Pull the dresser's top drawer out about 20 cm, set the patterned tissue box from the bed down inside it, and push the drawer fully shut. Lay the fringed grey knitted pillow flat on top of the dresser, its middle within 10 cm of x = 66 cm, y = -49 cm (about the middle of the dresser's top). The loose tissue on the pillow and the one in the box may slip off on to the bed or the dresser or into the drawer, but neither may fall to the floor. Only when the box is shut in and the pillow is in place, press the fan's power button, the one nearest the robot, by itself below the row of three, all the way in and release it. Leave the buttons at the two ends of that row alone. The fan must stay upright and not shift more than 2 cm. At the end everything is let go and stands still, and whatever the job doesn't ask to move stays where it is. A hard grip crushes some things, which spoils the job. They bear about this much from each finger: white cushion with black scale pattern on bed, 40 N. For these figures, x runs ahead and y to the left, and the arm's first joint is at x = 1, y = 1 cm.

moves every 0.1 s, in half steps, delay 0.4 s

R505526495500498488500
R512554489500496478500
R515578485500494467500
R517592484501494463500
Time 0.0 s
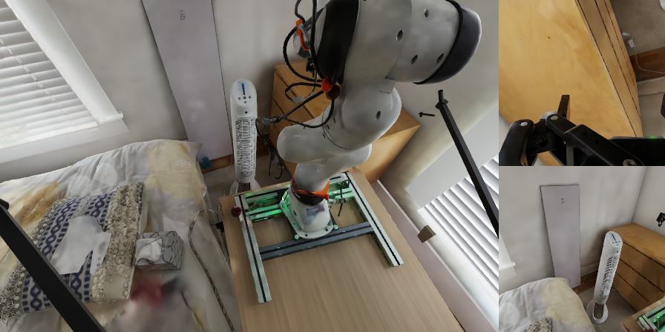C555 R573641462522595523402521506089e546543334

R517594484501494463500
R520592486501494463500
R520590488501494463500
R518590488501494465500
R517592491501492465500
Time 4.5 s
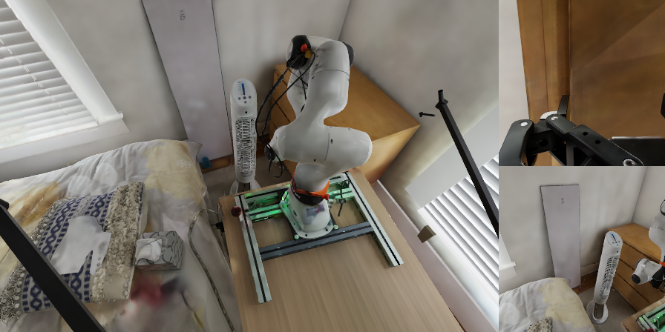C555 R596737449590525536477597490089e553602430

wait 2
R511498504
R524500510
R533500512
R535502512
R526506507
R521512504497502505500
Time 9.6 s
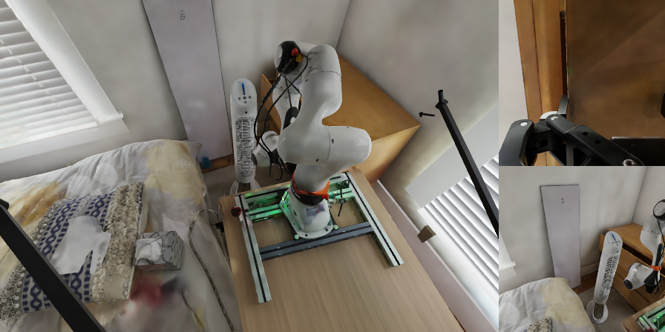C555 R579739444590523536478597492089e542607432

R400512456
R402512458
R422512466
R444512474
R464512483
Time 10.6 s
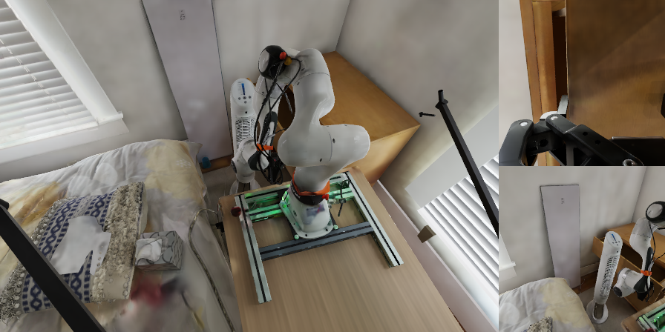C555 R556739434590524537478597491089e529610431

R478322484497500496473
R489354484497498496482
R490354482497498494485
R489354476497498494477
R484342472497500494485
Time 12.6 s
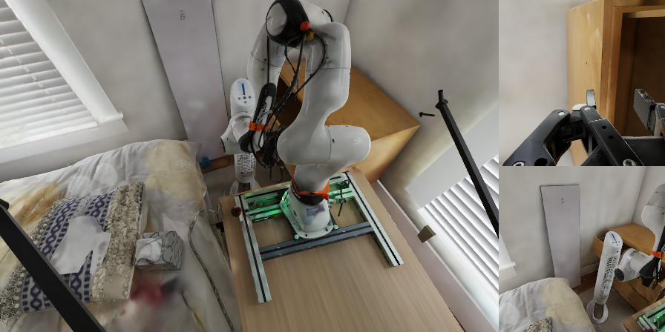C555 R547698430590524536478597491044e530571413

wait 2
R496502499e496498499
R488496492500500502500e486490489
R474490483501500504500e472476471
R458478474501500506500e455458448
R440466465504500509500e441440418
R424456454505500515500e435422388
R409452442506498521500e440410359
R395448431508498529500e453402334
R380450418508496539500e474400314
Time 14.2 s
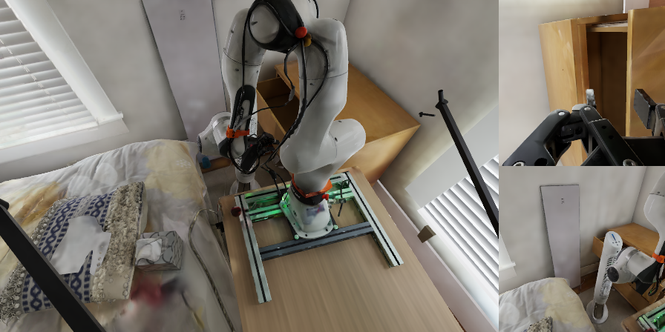C555 R522694411584543532457590492044e517557388

R325428322485486589500e670462357
R334410308477484590500e688478390
R353392301471482589500e699494424
R374376296466482586500e700508461
R402366301463482581500e692520491
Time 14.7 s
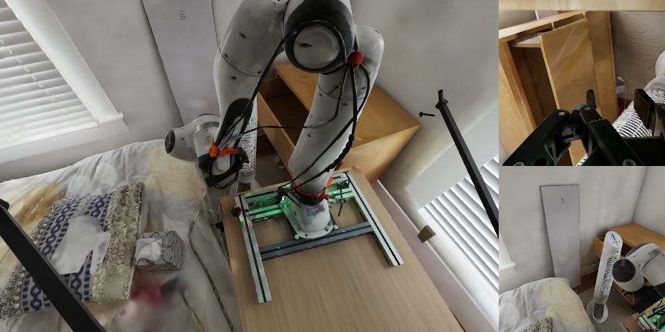C555 R485688380553579531421559486044e527544355

R432360311460482575500e677528518
R459364331460484565500e656534537
R483374359462486554500e632536548
R498394388465488541500e603534549
R507420421473492530500e574528545
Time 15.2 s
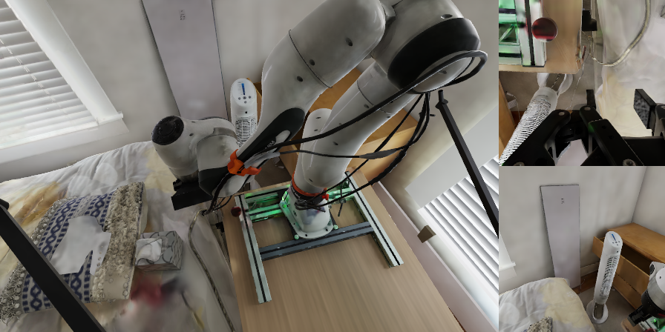C555 R454666337496599513405500470044e558543343

R510452455481494518500e545520532
R509484482489498506500e522510518
R508506500
R505516507
R505518507
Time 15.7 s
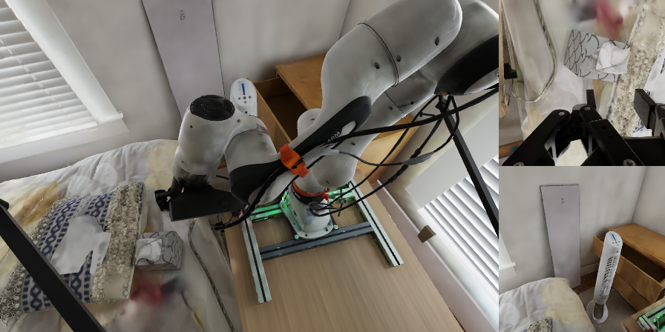C555 R448640308460591487415458467044e580548350

R505518505
R505516505
R505516503
R502512502
R502508498
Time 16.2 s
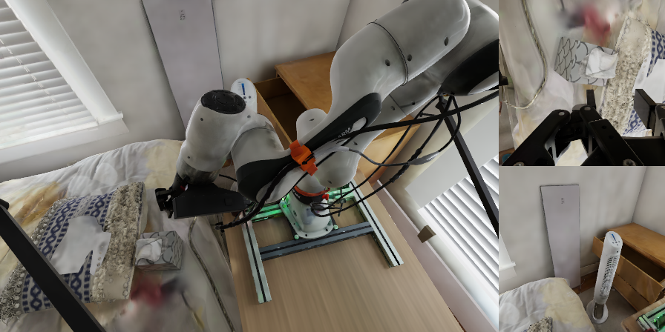C555 R449639308459590485416456468044e583550351

R499504496
hold
hold
R498496498
R498496498
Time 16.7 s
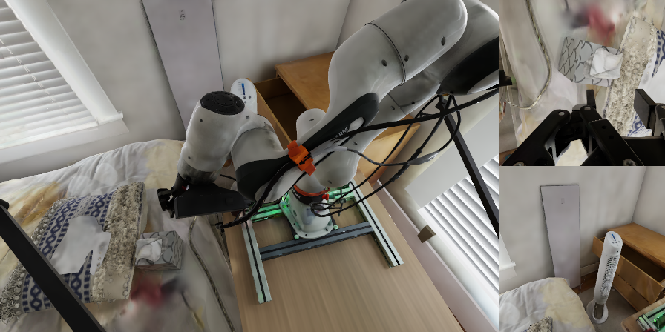C555 R449641309460590485415457468044e583550352

R498496498
R498496498
hold
hold
hold
hold
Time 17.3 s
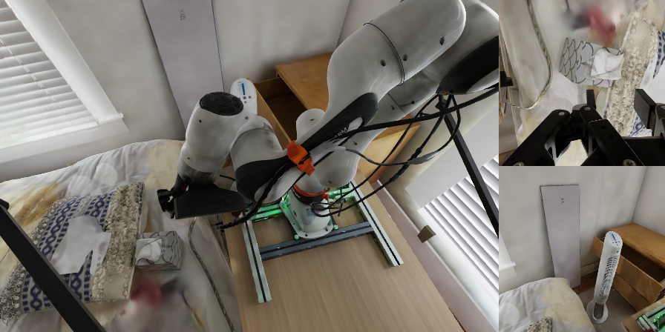C555 R449641308460591485415458468044e582549352

hold
R500498500e503502495
R496492499500502502500e508504486
R489484498501504504500e513508473
R483474497502506508500e521512451
R475466499502508512500e529520431
R471462498503510514500e534528412
R467464498503512516500e534536393
R465470497505512515500e531544378
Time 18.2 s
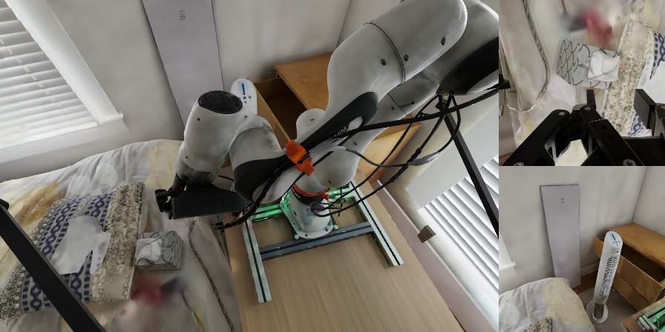C555 R448640307460590483415456469044e582550350

R462484495507512515500e522552363
R458500494509512513500e512560353
R455524497510514510500e496566344
R449548500512514508500e479574339
R444574507513514504500e462580338
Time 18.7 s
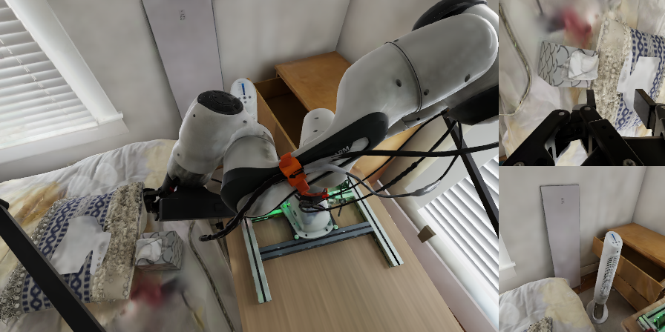C555 R442634303452586483418449475044e585553335

R442600515513514502500e444588340
R442624528514516497500e429592347
R445644541513516495500e415596360
R449660553511518492500e408598371
R457668563510518490500e402598387
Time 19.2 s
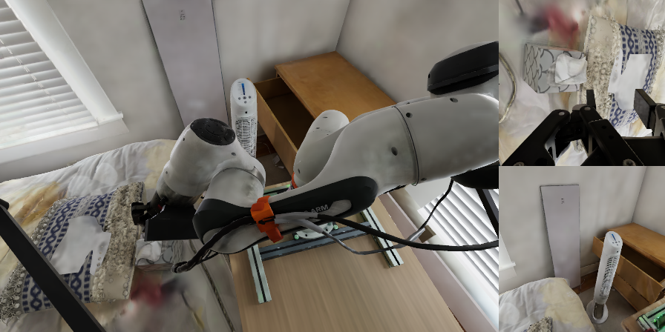C555 R434641298447584487419446479044e581562310

R465670572508518488500e400596404
R474664576508518488500e405590419
R482650577506518491500e412584434
R490630575506516491500e425574448
R495604568507514493500e441564461
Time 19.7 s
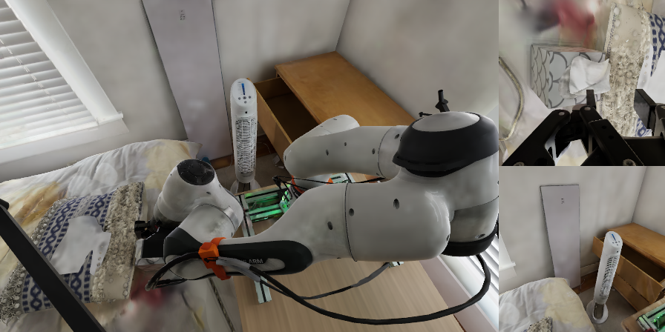C555 R427669300452587491414451485044e566575289

R495574560507512496500e458550472
R496546552510510498500e475538478
R497528545510508500500
R498518543510506500500
R498516543510506500500
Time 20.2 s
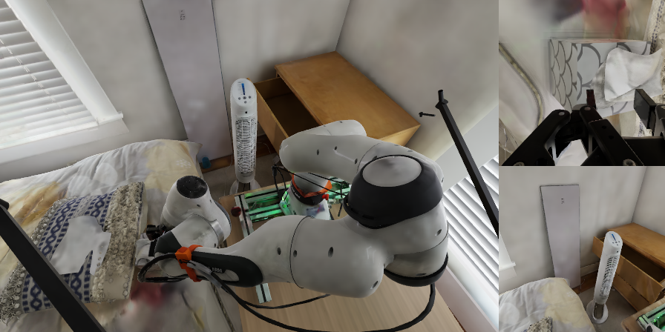C555 R425693306458590492410457492044e552584280

R501516545510506500500
R501516547510506500500
R501516545508506500500
R501512535506506501500
R502506520
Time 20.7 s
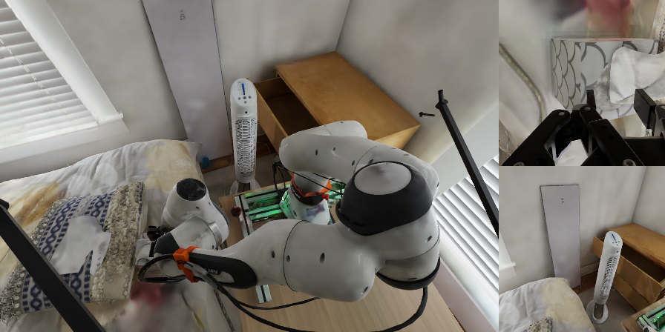C555 R424695306458590492410457492044e550586279

R502500508
R502496500
R503496495
R503496495
R503496495
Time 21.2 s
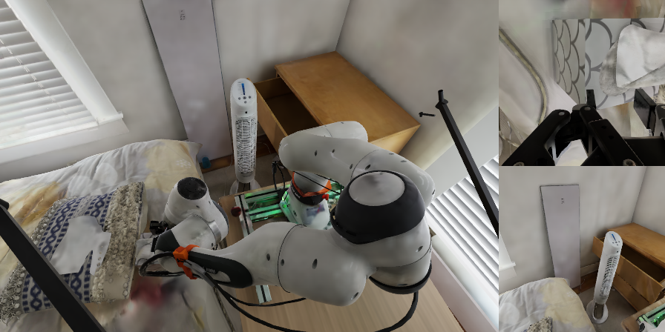C555 R424698312458591497410458493044e549589277

R503496495
R503496495
R504498497
R504498499
hold
hold
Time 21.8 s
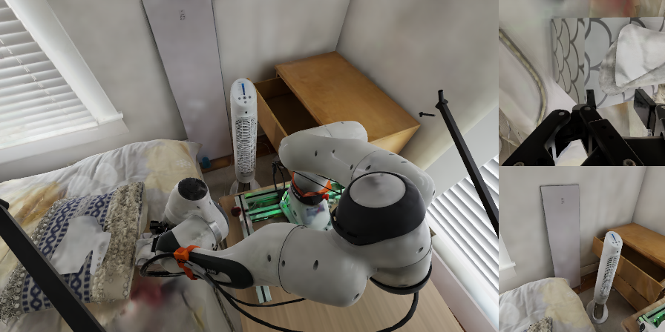C555 R424698312457590497410457493044e549590277

hold
hold
hold
hold
hold
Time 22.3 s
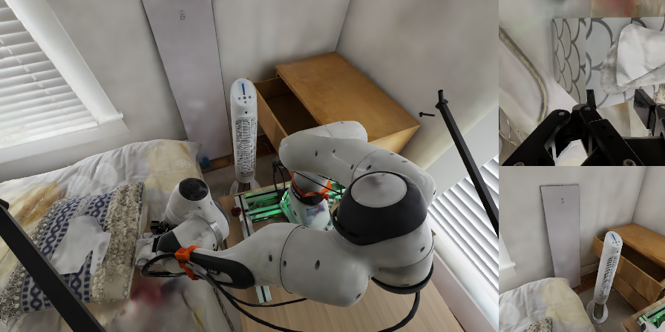C555 R425698312457590498410457493044e549589277

hold
hold
hold
R498522498
R495540497
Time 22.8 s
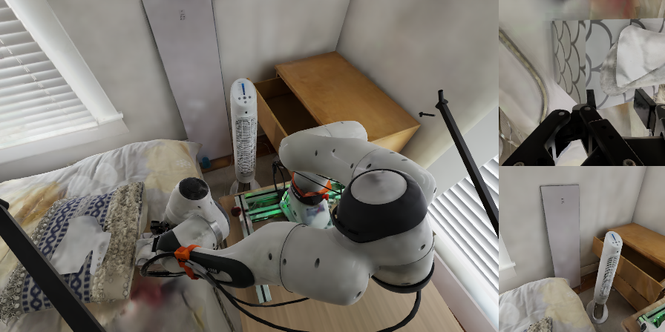C555 R425697312457590497410457494044e549589278

R495550497
R490554500
R484548503
R481544506506496501500
R481538506507496503500
R481534506507496503500
R481532506505498503500
R483532505505498503500
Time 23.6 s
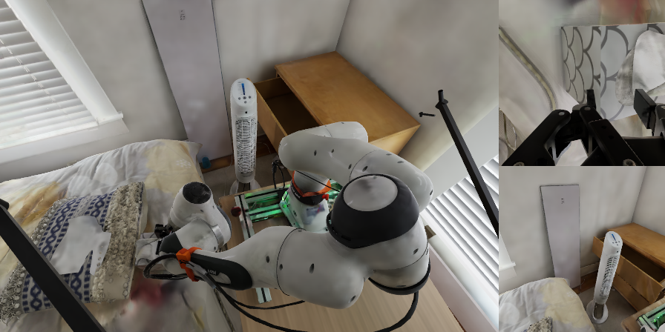C555 R427703311459591495409458496044e548591277

R483534505507498503500
R483532507506496501500
R483526507506496501500
R481520508504496501500
R483518507
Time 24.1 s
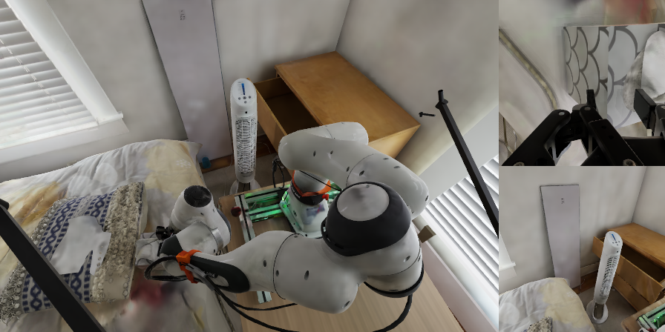C555 R426707311458591496409458496044e546593276

R483516505
R485516505
R487516505
R491512504
R496508501
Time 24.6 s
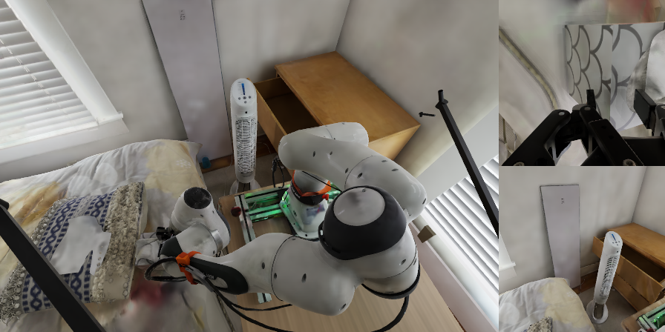C555 R426709311458591496409458495044e546595275

hold
R501500496
R503498495
R504496497
R504496497
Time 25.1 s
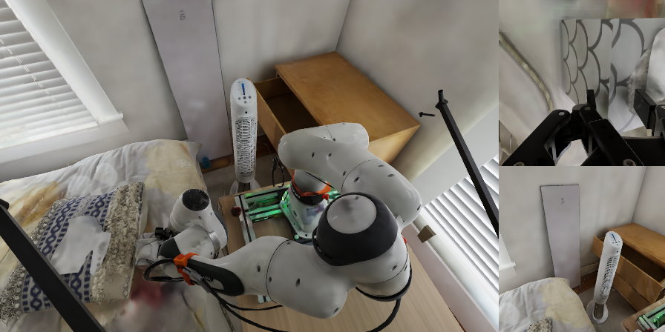C555 R424711312458591498410458493044e544598274

R504496497
R504496497
R504496497
R504496499
R504496499
R504496499
R504496499
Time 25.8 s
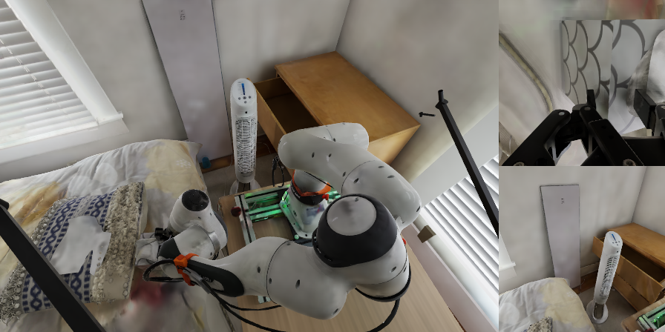C555 R424711312458591497410458493044e544598274

R504496499500502500460
R504496499500502500460
R504496499500502500460
R506502501500502500467
R506504501502502500475
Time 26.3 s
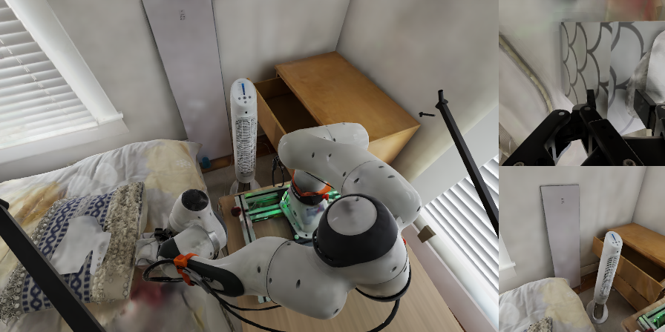C555 R424711311458591497410458493043e544598274

R504504501502502500477
R504504499502500500477
R504504499502500500477
R504490499
R504476499
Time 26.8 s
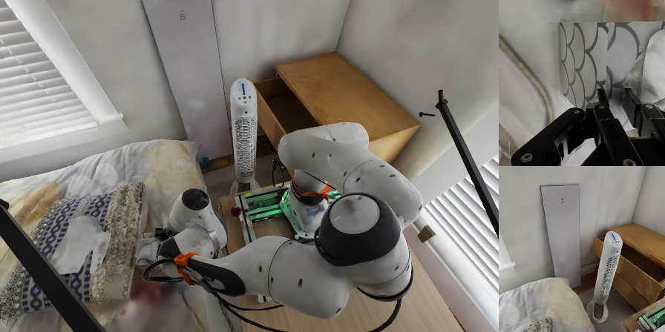C555 R424710311458590497410457493023e545598274

R502446500
R498420500
R496380503
R498356502
R505340503
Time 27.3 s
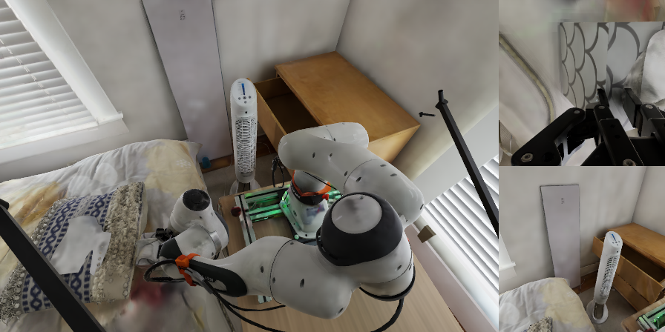C555 R425710311458591497410458493023e546597275

R511336502
R515336501494500499490
R516340501493500497490
R515340501495500497490
R513340504
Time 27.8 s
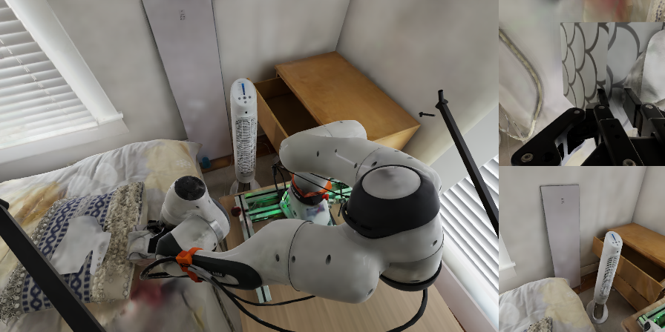C555 R424688312457590500410457492023e554586279

R509384502
R504428501
R500464502
R499480504
R496480503
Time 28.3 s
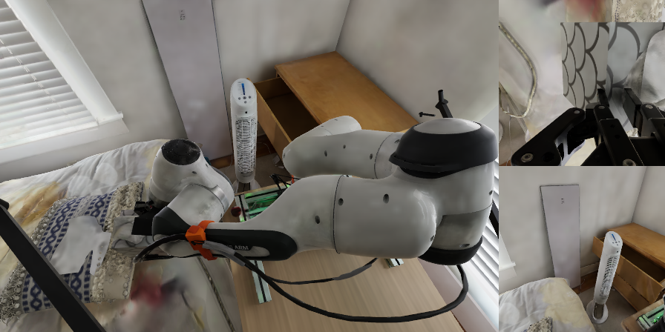C555 R427660312458591497410458493023e565575288

R494480503
R494482499
R495486497
R495492495
R497496496
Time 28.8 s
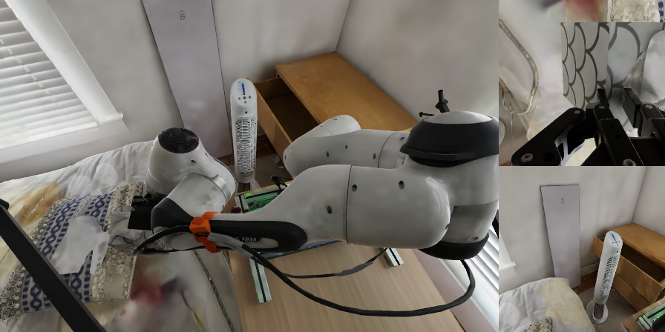C555 R428656312459591497409459493023e568574290

hold
hold
hold
R496500503e493490504
R488494511498502498490e479480508
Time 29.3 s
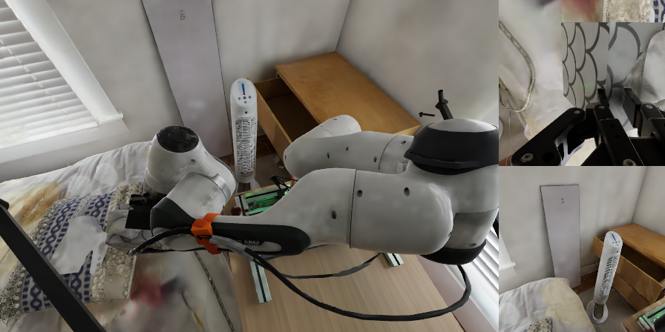C555 R427653312458591498410458493023e569576289

R474486523495504495490e460462516
R457476541495508493490e434442529
R437466563490510492490e407418547
R419454587486512491490e383396570
R405442618482514491490e366382598
R394432653480516494490e356372630
R389422693479520498490e355372665
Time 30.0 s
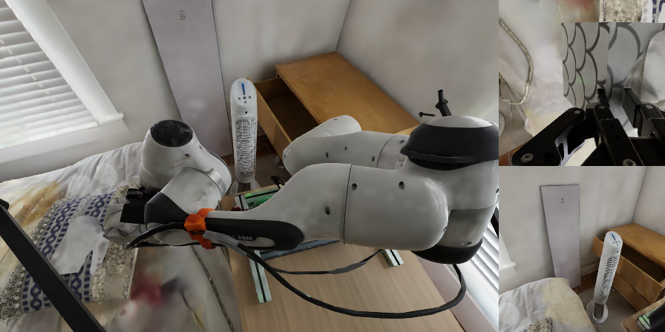C555 R424651317459591501409459495023e565573290

R392416737478524502490e362376698
R403416784477528507490e378388730
R427446702479518508490e417420688
R446450733480522510490e436436706
R473452780486526513490e458454722
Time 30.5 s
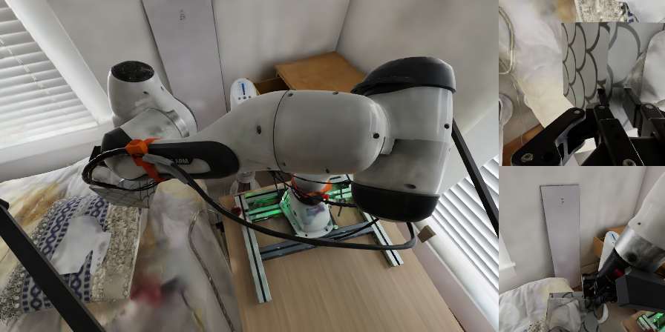C555 R410637348463593505407463508023e545559303

R480464712490520512490e472470671
R512468771491526514490e489482696
R557480823492534514490e510498718
R545488748494526513490e513502673
R589506790492530514490e532518693
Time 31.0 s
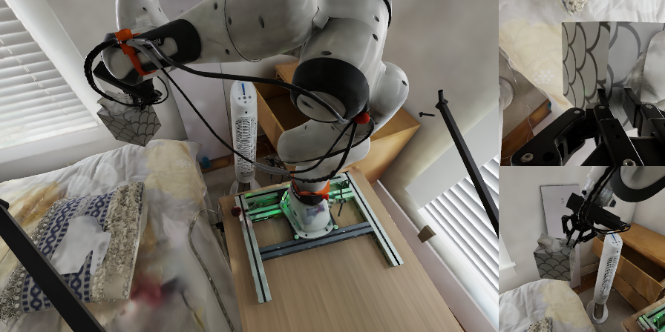C555 R405624403463592509412462529023e529545334

R638532817496536513490e555536705
R604524738498526513490e547534658
R654536763499532515490e573548667
R697554767501536514490e593564665
R640542695500526512490e573554622
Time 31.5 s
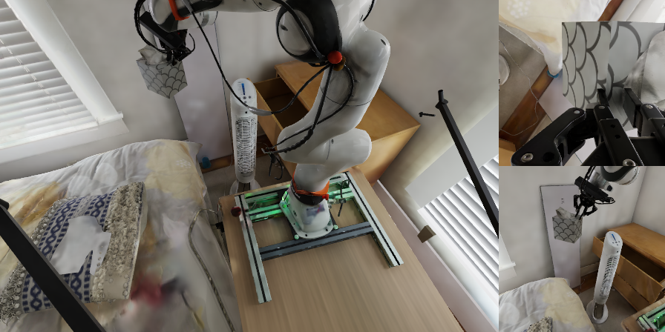C555 R424621461463591518422459548023e532544365

R684564700500530510490e589568623
R715584690502532508490e602580616
R651564637504522507490e578564585
R679580632504524507490e587574581
R688588618503524506490e590580572
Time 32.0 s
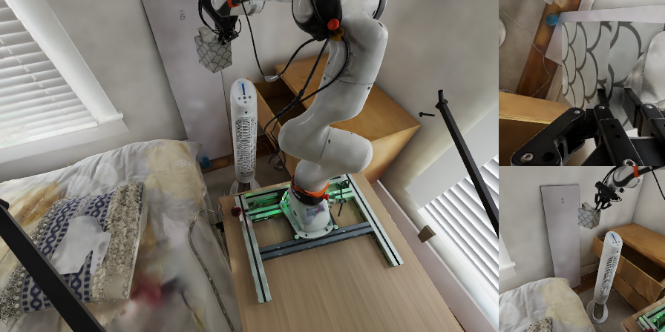C555 R468629512470591529438458566023e545551390

R704594607503526504490e592582564
R693594589503524504490e586582554
R644580568503518506490e570572543
R570554547504510507490e543554532
R500526533505502507490e517534523
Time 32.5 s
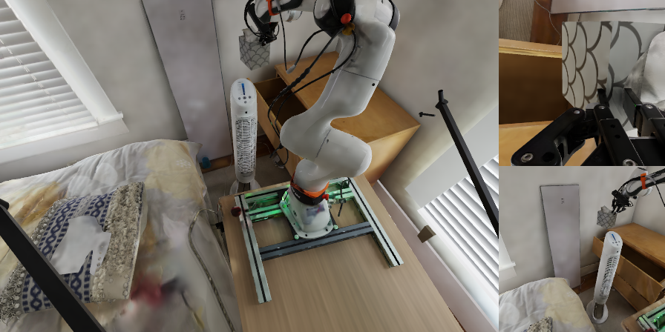C555 R516645538480591535452460578023e562562404

R458504523505498507490
R442494517505496507490
R442492514505494507490
R445494513505494505490
R449496512505494505490
